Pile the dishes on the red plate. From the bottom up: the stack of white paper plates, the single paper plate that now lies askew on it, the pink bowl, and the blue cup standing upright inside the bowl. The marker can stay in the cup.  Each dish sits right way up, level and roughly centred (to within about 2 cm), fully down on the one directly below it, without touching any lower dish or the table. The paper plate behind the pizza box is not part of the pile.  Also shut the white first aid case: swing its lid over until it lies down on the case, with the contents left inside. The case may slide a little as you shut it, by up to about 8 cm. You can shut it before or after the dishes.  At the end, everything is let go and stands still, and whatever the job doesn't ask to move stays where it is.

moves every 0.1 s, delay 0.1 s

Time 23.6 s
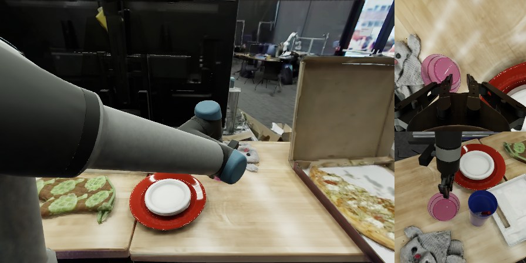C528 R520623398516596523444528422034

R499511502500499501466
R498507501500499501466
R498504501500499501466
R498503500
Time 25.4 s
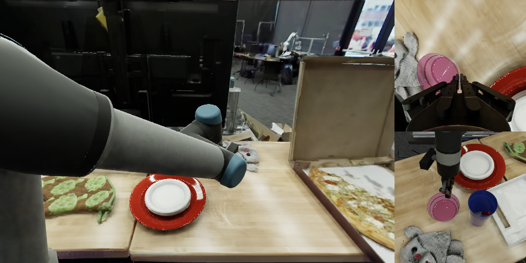C528 R520625398516596523444528422004

R499463500
R495457497
R491456494
R478465484
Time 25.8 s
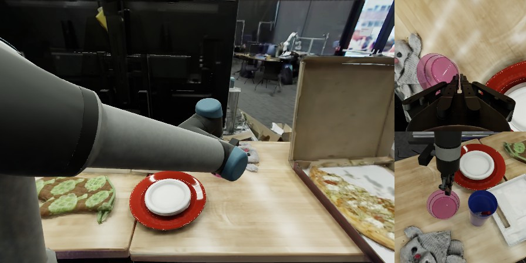C528 R519618398515596522444527422004

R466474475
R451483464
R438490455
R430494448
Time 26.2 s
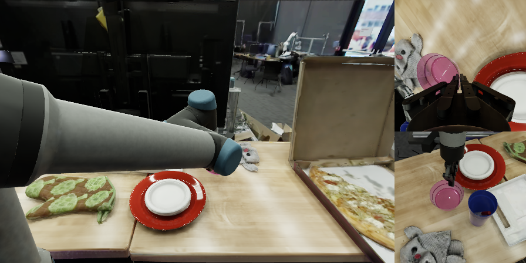C528 R511612391515596523444527422004

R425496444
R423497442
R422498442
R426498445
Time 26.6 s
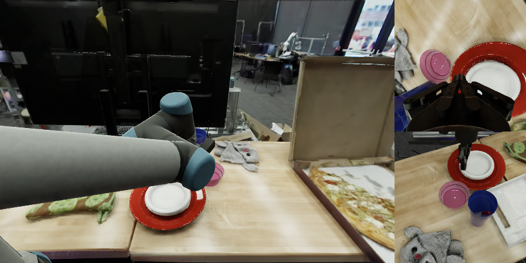C528 R493611378515596523444527422001

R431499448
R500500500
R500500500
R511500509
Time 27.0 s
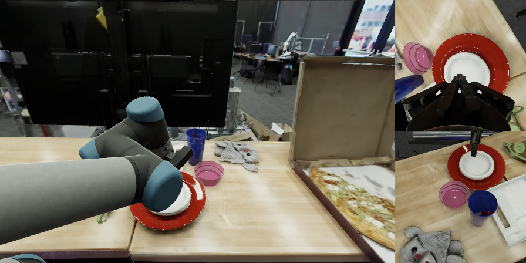C528 R483611370515596523444527422001

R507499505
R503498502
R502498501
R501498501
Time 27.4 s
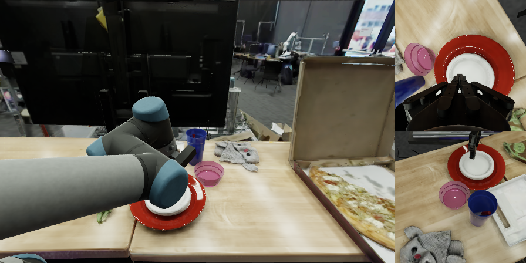C528 R484612371515596522444527422001

R501498501
R505498503500498500534
R508499504500496500534
R518500508500489500534
R526502511500483500534
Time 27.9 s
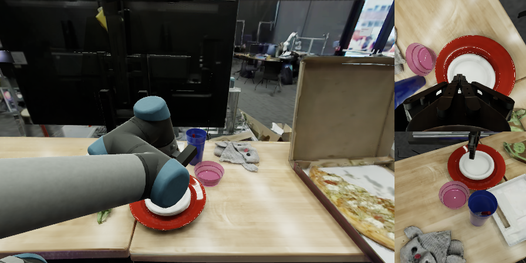C528 R485611372515596523446527420012

R539504517500473500523
R550505521501465500508
R558506524501460500500
R563506526501457500500
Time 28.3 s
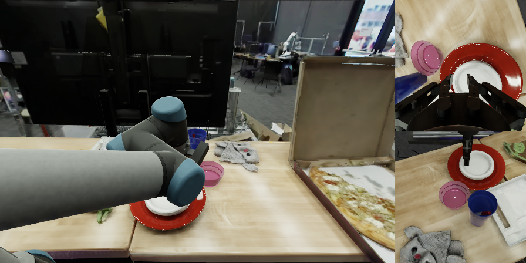C528 R495612376509596526466527410035

R560506524501459500500
R556506522500462500500
R548506519500468500500
R540505516500473500500
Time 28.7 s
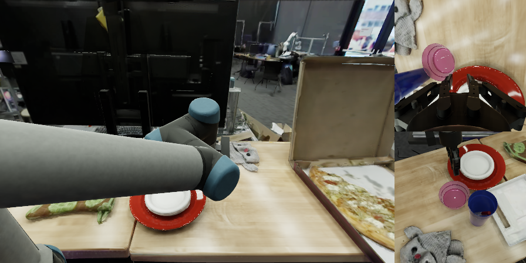C528 R509614382500596528497528404035

R530504512500479500500
R522503509500485500500
R514502505500490500500
R508502503500494500500
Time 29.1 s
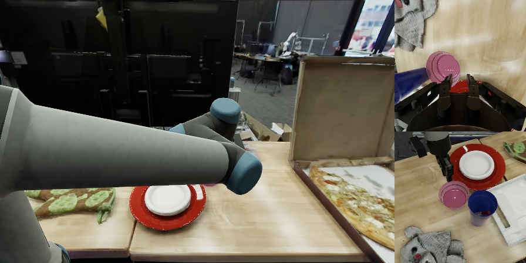C528 R516614385496596528514528405035

R504502501
hold
hold
hold
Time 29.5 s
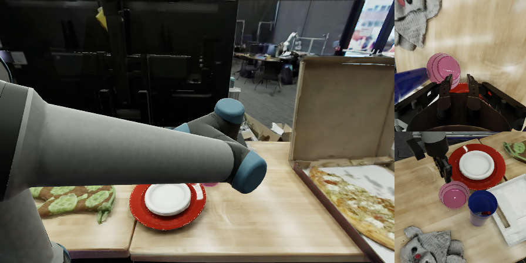C528 R517615385495596528516528405035

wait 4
R499504501
R499508501
R499514503
R498518503
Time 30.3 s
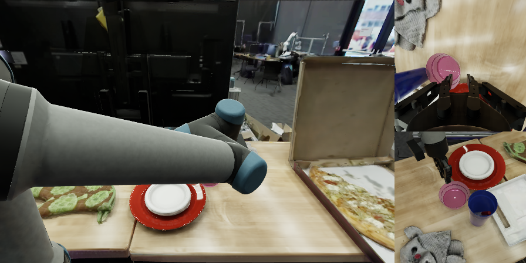C528 R517616385495596528516528405035

R497521504
R497522505
R496522505
R496521505
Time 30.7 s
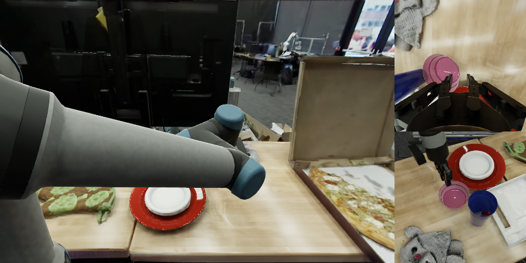C528 R517620386495596528516528405035

R497518505
R497515504
R497510503499500500465
R497506502499500500465
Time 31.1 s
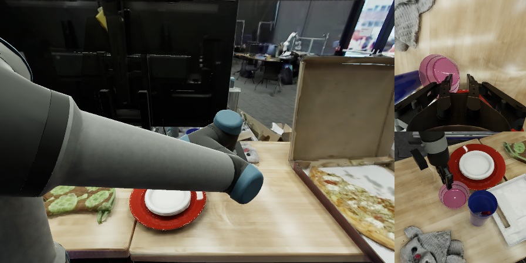C528 R517624387495596528516528405035

R497504501499500500465
R497502500
R498502500500500500476
R498501500500500500491
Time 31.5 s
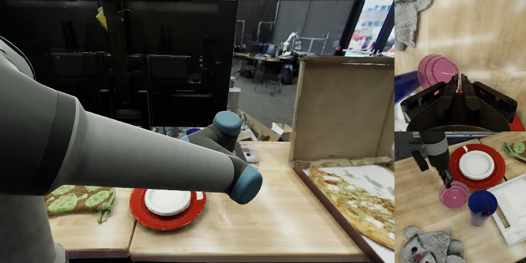C528 R517625388495596527516528405004

hold
hold
hold
hold
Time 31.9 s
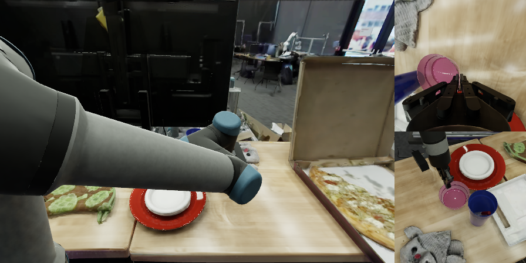C528 R517625388496596527516528405004

R499496499
R499491499
R499478499
R499465500
R497458497
R494455495
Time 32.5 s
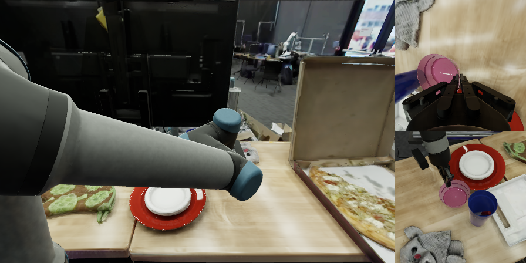C528 R516620388495596527516527405004

R483464486
R472473477
R458481466
R446488456
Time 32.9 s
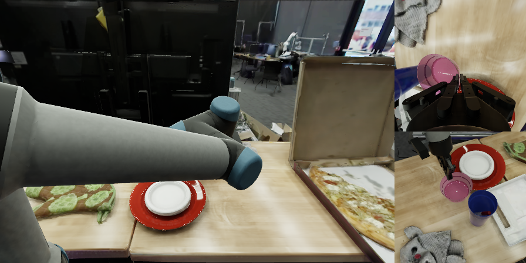C528 R512613384495596527516527405004

R438492449
R434495445
R436496447
R439497450
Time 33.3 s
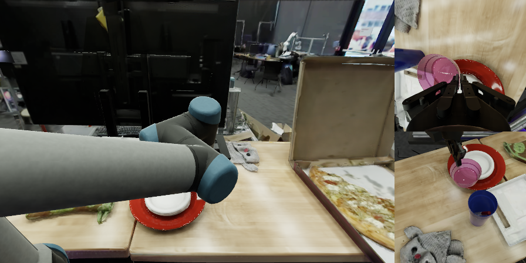C528 R497611372495596527516527405004

R448498457
R456498463
R467498472
R475498479
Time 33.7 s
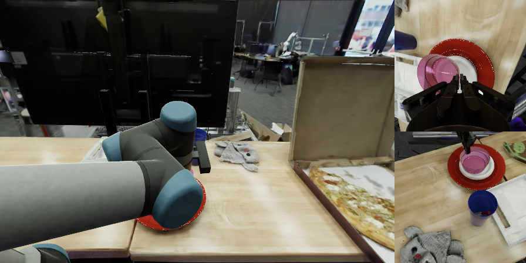C528 R484611362495596527516527405004

R484499487
R491499492
R496499495
R498499497
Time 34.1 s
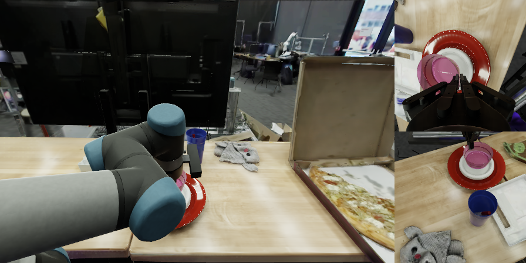C528 R480611359495596527516527405004

R500499498
R500498499
hold
hold
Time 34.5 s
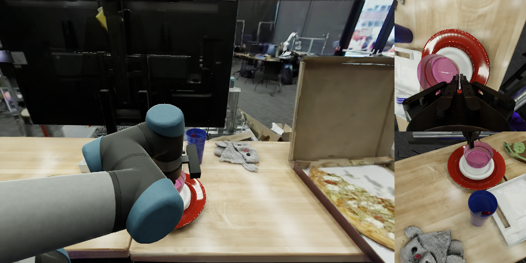C528 R480610359495596527516528405004

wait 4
R500504501
R500509500
R500516500
R500522500
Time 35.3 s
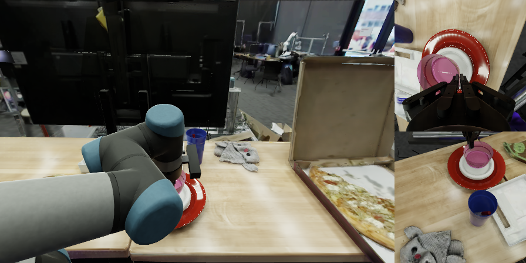C528 R480611359495596528516528405004

R500523500
R500521500
R500518500
R500515500
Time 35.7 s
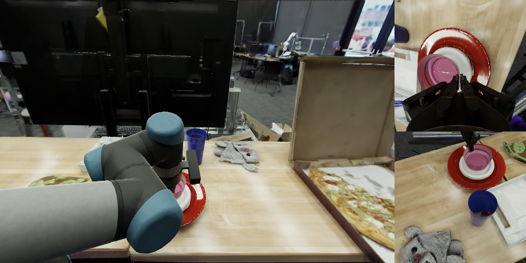C528 R480616359496596528516528405004

R500511500500500500524
R500508500500500500524
R499506500500500500524
R499505500500500500524
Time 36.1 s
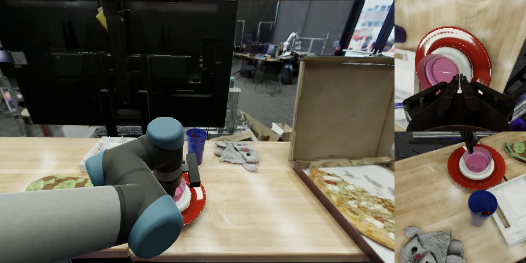C528 R480618359496596528516528405013

R499504500500500500515
R499503500
hold
hold
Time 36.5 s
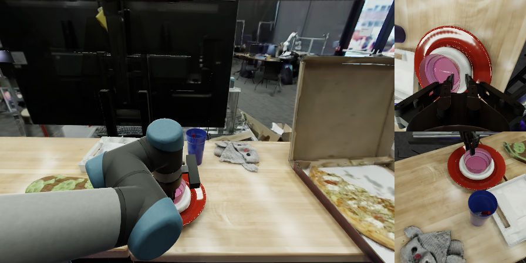C528 R480619359496596528516528405028

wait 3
R500494498
R501490497
R501482495
R502475493
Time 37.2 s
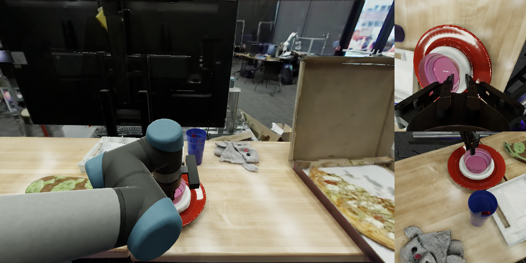C528 R480618358495596527516528405028

R503468493
R503463493
R504462498
R504462503
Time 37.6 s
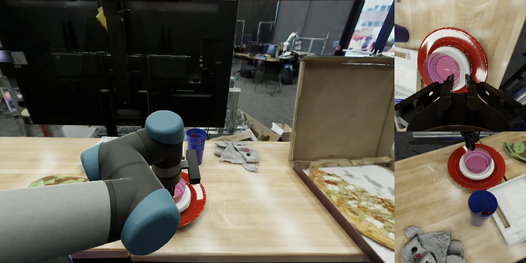C528 R480611357495596527516528405028

R506466513499504500500
R507471521498508500500
R510472538497513500500
R513472551496517501500
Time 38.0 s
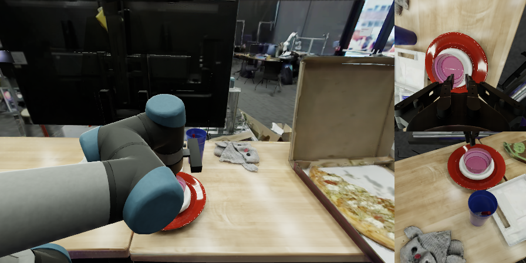C528 R481604360496596527512527404028

R517470568494522501500
R520468581493526501500
R522469591492528501500
R522471598492530501500
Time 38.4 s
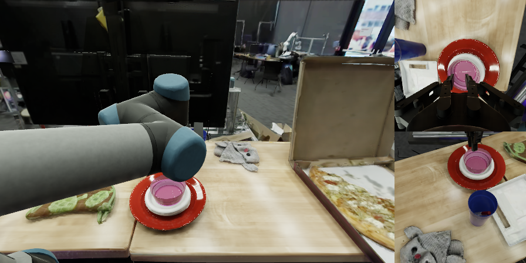C528 R485597376499598522494522403028

R522477598492530501500
R521482596492530501500
R519487588493527501500
R517490580493525501500
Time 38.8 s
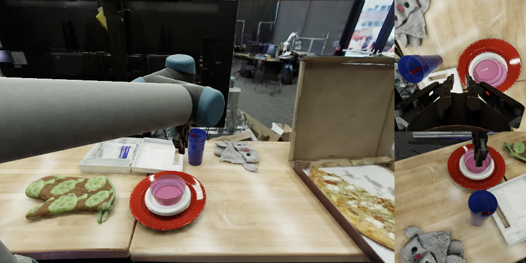C528 R491592399502599515469515406028

R515493567494521500500
R513495556495517500500
R510496542496513500500
R507497531497509500500
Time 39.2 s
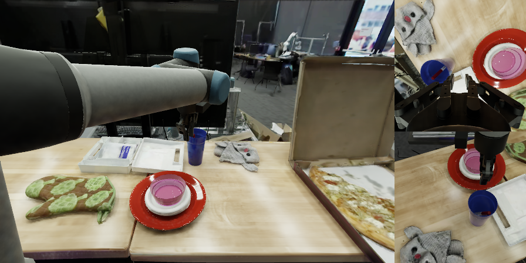C528 R494590415504599509454510412028

R505497520499506500500
R503498512499503500500
R502498506
R502498503
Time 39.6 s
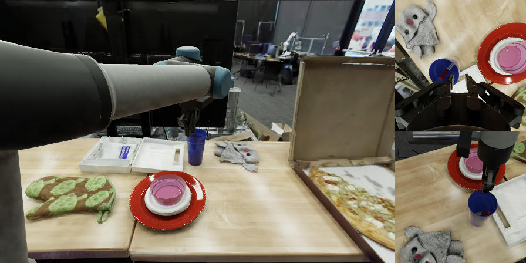C528 R495590419504600508450509414028

R501498501
R501498501
hold
hold
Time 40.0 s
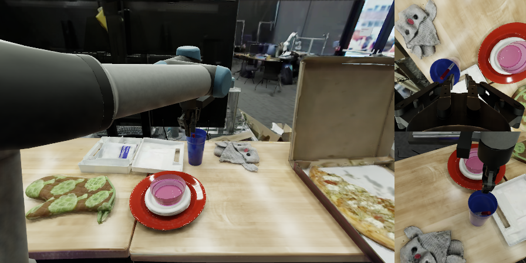C528 R495590420504600508450509414028

hold
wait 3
R501506500
R501511501
R501517501
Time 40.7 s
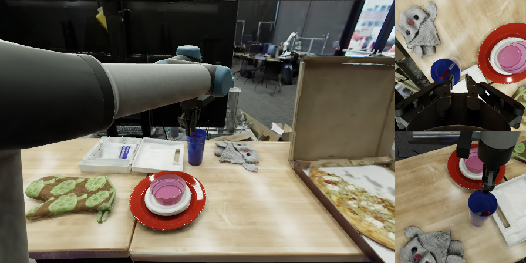C528 R495590420504600508450509414028

R501521501
R501523501
R501524501
R501522501
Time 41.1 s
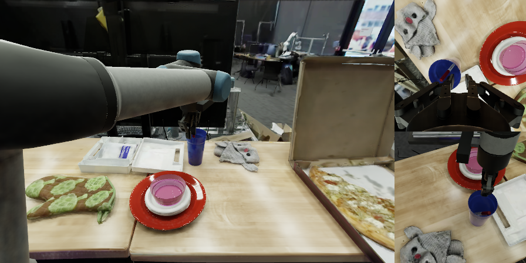C528 R496594420504600508450509414028

R501519501
R501513500500501500472
R500508500500501500472
R500505499500500500472
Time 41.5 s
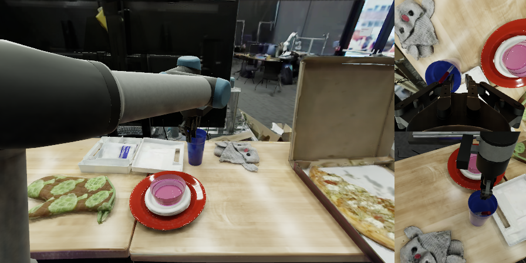C528 R496598421504600508449509414028

R500503499
R500503499500500500483
R500502499500500500494
R500502499500500500494
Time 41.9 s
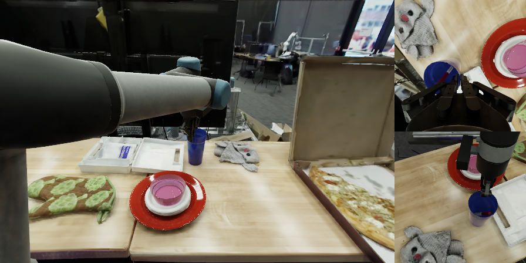C528 R496598421505600508449509414006

R500502499500500500494
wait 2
R500502499
R500502499
R499502499
R499502499
R499502499
R499496499
R499491499
R499475498
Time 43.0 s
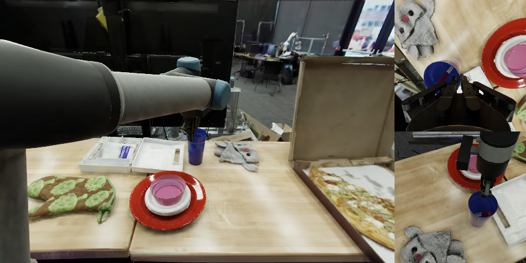C528 R496598421505600508449509414006

R500460499
R498449495
R497442491
R490448475
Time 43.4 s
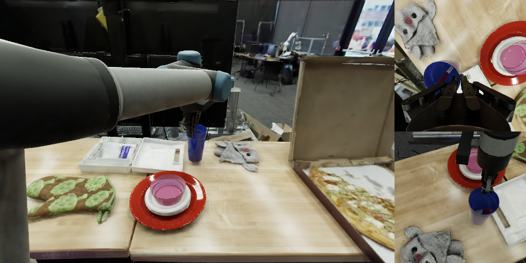C528 R495590420504600507449508414006

R485455461
R478463442
R472469429
R468476419
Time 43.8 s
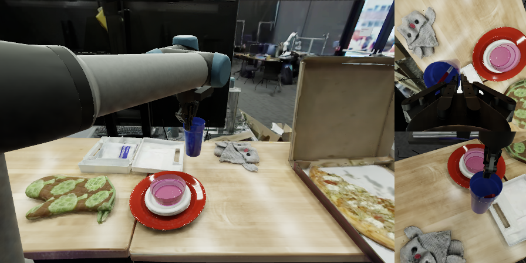C528 R491580411504600507450509414006

R466481413
R464488410
R464493409
R465498414
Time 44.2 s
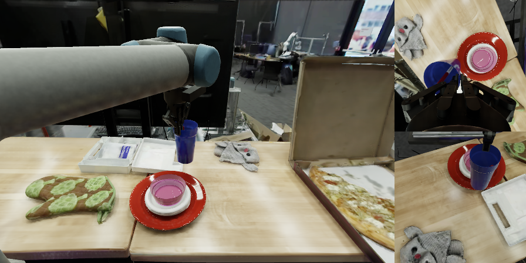C528 R483576390505600508450509414006

R467502419
R472504430
R476505440
R482504455
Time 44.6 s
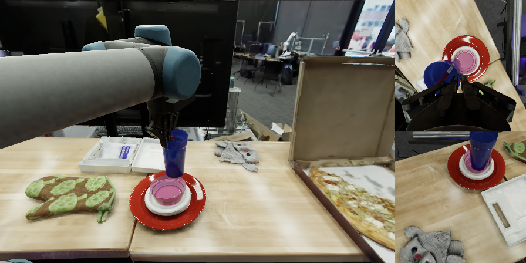C528 R476577372505600508450509414006

R486503466
R491501478
R495500487
R497499493
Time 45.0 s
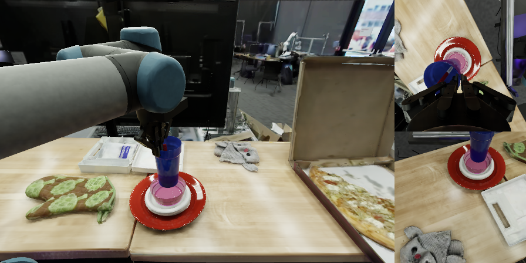C528 R473578364505600508450509414006

R499499496
R499499497
R499499498
R500499498
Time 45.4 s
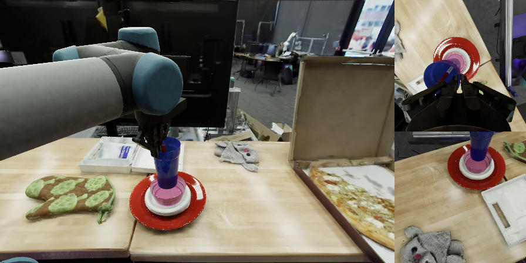C528 R472578363505600508450509414006

hold
hold
hold
hold
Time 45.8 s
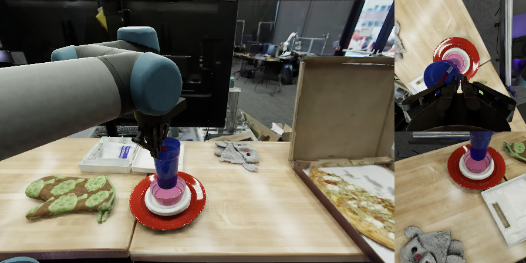C528 R472577363505600508449509414006

hold
R500505501
R500509501
R500520501
R500530501501500500494
R500534501
R499534501
